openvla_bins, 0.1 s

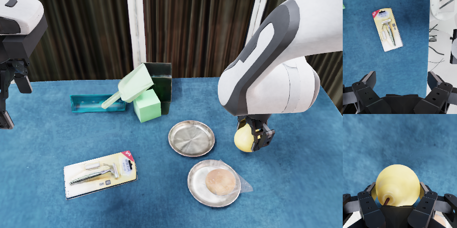R 212 64 789, -1 70 72, 36 67 -65, 66. L -273 -14 503, -3 71 70, 1 70 -71, 85. Camera 669, 2 -70 -72

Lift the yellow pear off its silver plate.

129 130 130 128 128 128 78 128 128 128 128 128 128 255
